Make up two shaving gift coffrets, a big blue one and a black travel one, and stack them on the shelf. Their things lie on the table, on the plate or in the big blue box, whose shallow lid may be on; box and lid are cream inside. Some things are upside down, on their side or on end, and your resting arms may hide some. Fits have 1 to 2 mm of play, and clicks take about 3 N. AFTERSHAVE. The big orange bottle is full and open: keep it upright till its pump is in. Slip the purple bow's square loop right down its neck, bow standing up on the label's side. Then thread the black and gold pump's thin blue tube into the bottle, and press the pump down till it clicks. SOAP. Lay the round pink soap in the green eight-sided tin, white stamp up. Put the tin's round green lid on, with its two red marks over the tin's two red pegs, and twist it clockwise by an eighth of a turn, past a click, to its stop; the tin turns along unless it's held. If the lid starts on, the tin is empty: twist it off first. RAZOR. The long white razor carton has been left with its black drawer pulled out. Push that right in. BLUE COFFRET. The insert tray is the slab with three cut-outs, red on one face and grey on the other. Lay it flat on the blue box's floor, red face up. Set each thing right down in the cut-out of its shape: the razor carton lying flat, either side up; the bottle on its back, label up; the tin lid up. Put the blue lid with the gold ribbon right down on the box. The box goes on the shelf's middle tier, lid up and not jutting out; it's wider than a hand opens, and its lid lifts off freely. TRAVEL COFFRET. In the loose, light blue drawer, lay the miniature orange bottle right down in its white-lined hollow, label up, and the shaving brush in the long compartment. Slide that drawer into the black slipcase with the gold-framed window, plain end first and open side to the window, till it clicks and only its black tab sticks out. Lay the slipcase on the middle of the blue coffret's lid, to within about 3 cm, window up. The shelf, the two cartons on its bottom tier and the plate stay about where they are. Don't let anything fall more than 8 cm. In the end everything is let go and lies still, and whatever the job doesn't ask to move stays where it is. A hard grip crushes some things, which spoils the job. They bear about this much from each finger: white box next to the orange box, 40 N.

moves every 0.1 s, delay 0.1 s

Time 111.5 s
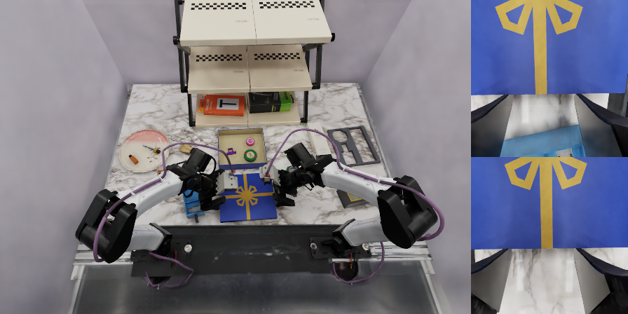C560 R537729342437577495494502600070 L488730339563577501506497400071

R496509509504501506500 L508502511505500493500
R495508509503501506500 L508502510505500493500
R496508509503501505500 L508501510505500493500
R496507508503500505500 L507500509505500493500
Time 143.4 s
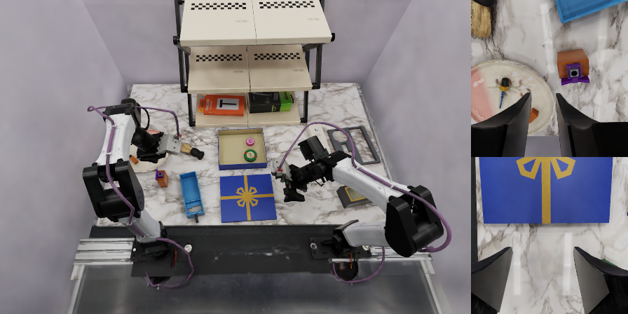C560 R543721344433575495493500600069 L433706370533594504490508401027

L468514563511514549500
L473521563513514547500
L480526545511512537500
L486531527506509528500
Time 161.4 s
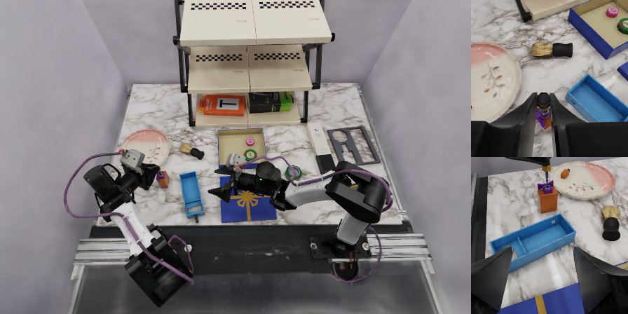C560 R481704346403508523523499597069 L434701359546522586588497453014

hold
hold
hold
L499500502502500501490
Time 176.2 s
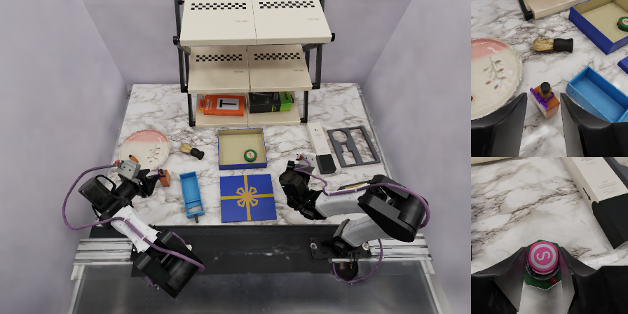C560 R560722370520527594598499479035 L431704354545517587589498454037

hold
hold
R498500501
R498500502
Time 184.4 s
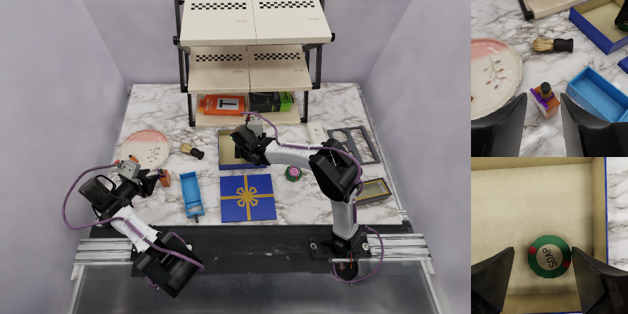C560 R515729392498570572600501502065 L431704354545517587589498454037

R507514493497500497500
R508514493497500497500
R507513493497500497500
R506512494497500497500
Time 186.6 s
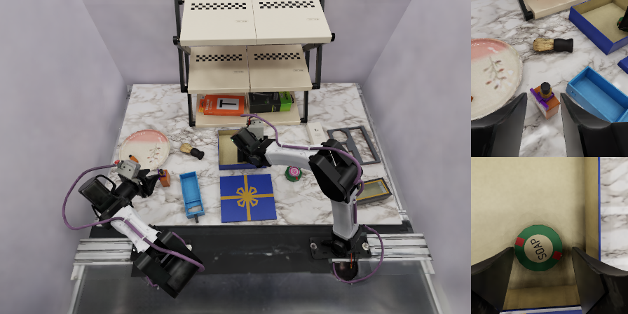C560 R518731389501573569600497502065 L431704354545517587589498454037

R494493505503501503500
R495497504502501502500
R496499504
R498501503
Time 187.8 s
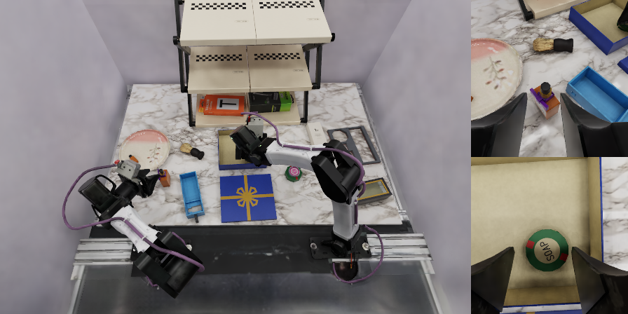C560 R516728390499570571600501502065 L431704354545517587589498454037

R501504499
R501504499
R501503500
R501503499
R502504498
R502505496499498499500
R503508498
R504510500
R505511499499499499500
R506515497498499498500
R507519496497499497500
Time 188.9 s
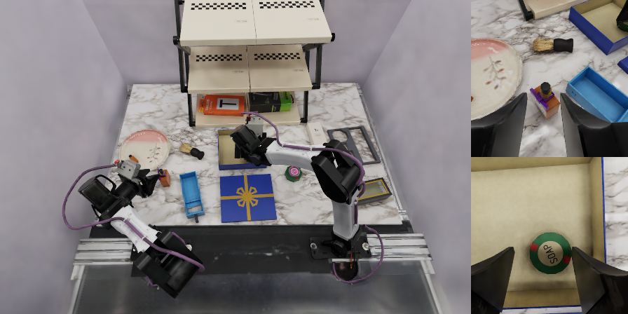C560 R515727391497569572600503501065 L431704354545517587589498454037

R508521496496499496500
R508519495496499496500
R509516495496499496500
R508513495497499497500
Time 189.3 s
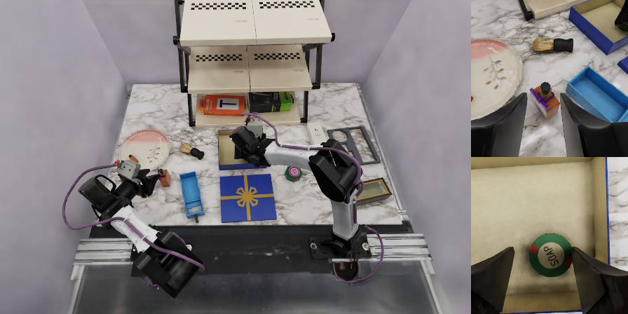C560 R515729391498569572600502501065 L431704354545517587589498454037

R508513495497499497500
R508513495497499497500
R508513495497499497500
R500500500500500500500
R500500500
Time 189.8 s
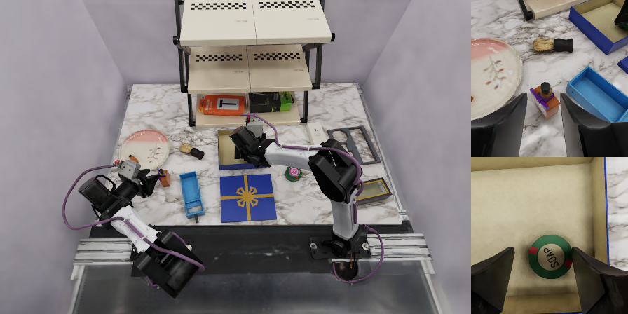C560 R515729392498568573600501501065 L431704354545517587589498454037

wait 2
R501498498
R502496496499501500500
R501493496
R500492496
R501492496
R500492496
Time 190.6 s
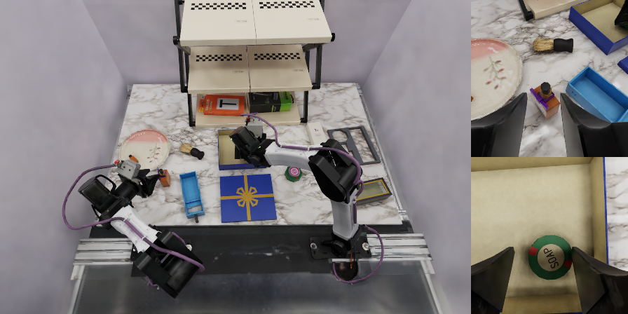C560 R516729392498568573600501501065 L431704354545517587589498454037

R500492496
R499492496
R499491496
R499492497
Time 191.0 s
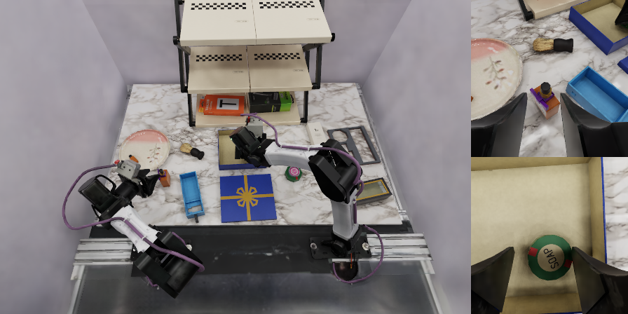C560 R516730392499569573600500501065 L431704354545517587589498454037

R497491498
R496490501502499503500
R495489502502499503500
R494488504503499504500
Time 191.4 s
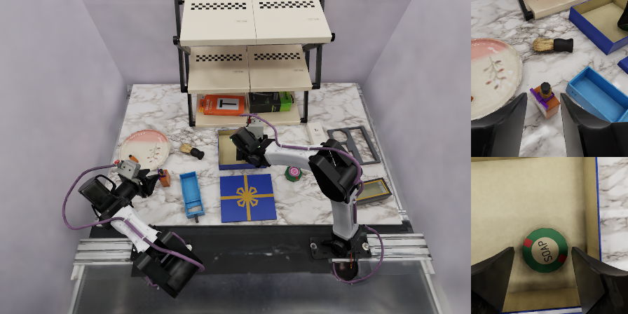C560 R518730390502571571600498500065 L431704354545517587589498454037

R494489504503499504500
R495492504503499503500
R496496504502500502500
R497499503
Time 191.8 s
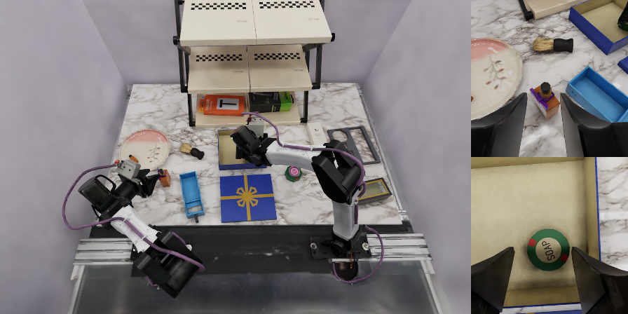C560 R517728391499569572600501500065 L431704354545517587589498454037

R499500502
R499500501
hold
hold
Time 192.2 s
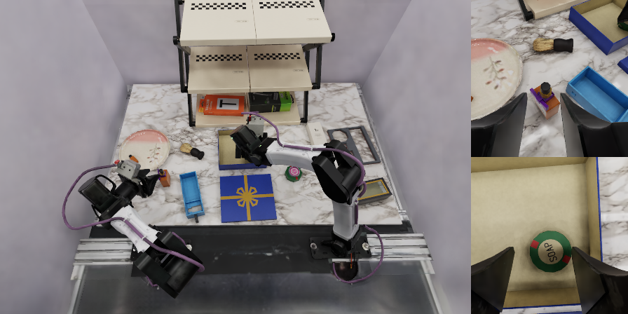C560 R516727391499569573600502500065 L431704354545517587589498454037

hold
R504505497499501498500
R507509494497503497500
R508510494497503497500
R508511494496503497500
R507510495497502497500
R507510495497502496500
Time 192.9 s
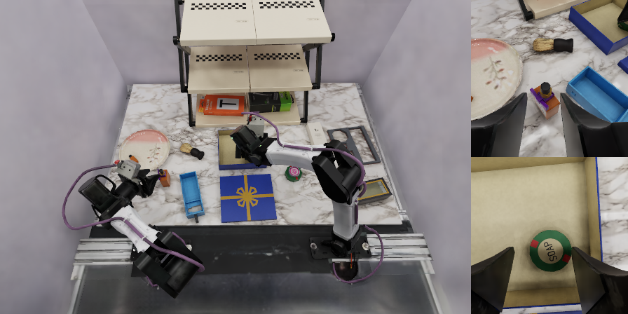C560 R516727391499569572600502499065 L431704354545517587589498454037

R507509496497502496500
R507509496497501496500
R506509496498501497500
R506509496498501497500
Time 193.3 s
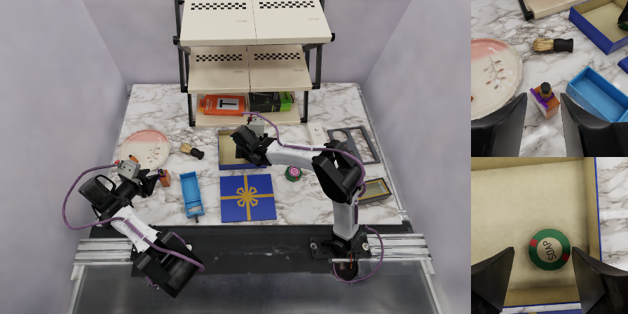C560 R517728390500570572600502499065 L431704354545517587589498454037

R505509497498501497500
R505508497498501497500
R504508498
R503507499
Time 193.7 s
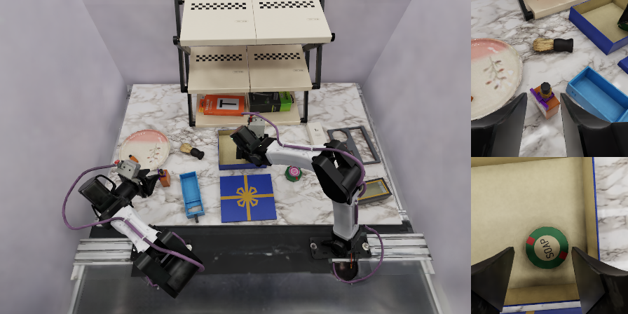C560 R518728390501571571600501498065 L431704354545517587589498454037

R502505500
R501502500
hold
hold
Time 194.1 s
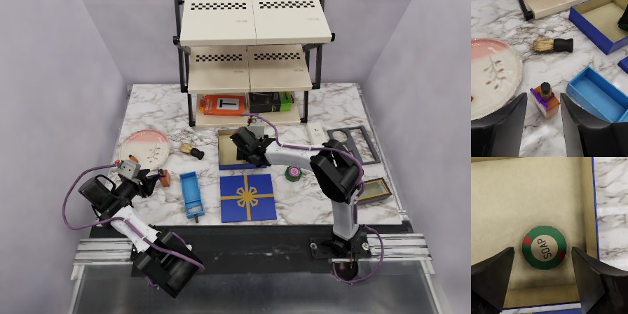C560 R518730390502571570600499498065 L431704354545517587589498454037

hold
R500502502501500501500
R501504504501501501500
R501505506
R501508505
R501509504
R501507504500500500500
R502506503
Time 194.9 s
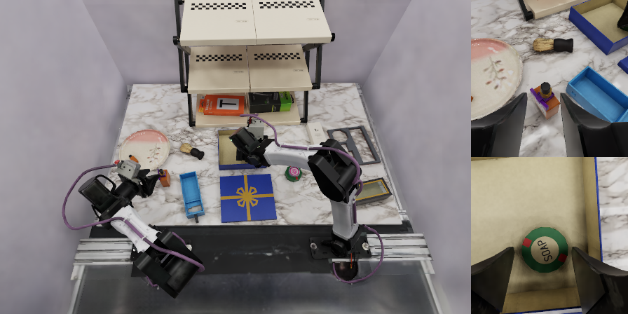C560 R518731390503571570600499497065 L431704354545517587589498454037

R502505502
R502503503
R502501503
R502501503
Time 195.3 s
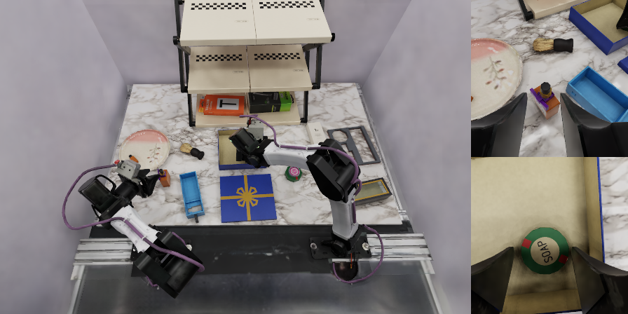C560 R518732390503571570600498497065 L431704354545517587589498454037

R501501503
hold
hold
hold
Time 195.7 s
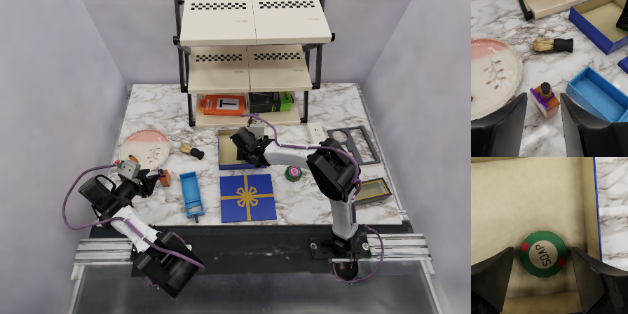C560 R518732391503571570600499497065 L431704354545517587589498454037

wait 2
R501501498
R501502498
R501502498
R501502498
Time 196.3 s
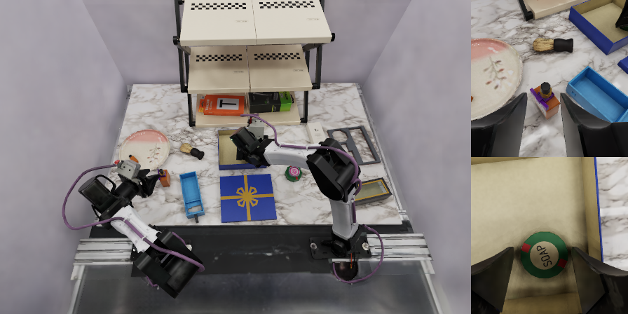C560 R518732391503571571600499497065 L431704354545517587589498454037

hold
hold
hold
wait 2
R499499500500500501471
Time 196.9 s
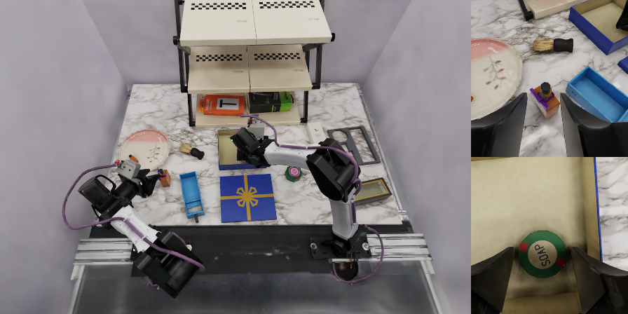C560 R519733391503571570600498497065 L431704354545517587589498454037

R499499500500500501471
R499499500500500501479
R499499500500500501485
R499499500500500501485
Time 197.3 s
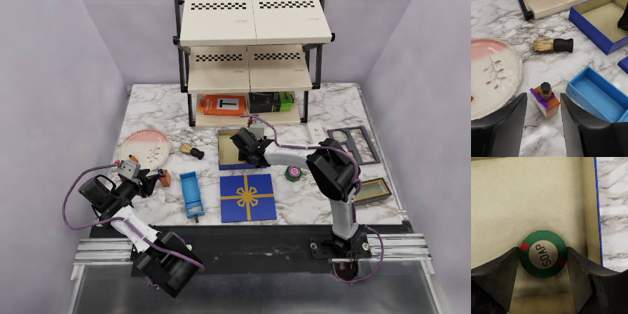C560 R519733391503571570600499497053 L431704354545517587589498454037

R499499500500500501485
R503498498499501499490
R506497496498501497490
R507487494498502497490
R508478492497503496490
R512465490497505495490
R514452490497507495490
R520433493499510497490
R525417497502513498490
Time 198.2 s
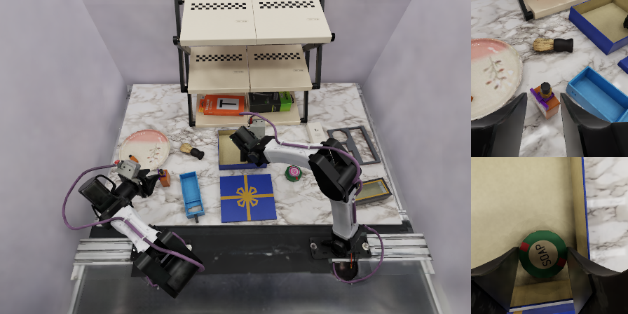C560 R521730388509575565600493495053 L431704354545517587589498454037

R534405501505517501490
R544401504507520502490
R558416510509524504490
R567433513511526506490
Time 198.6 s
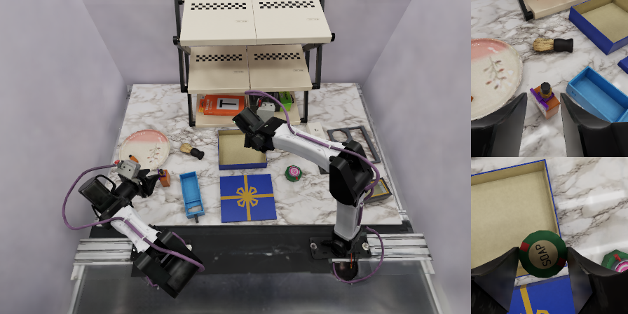C560 R527707390514574566599497483053 L431704354545517587589498454037

R573474512510527505490
R572507510510527505490
R560543504506524502490
R544561505506522502490
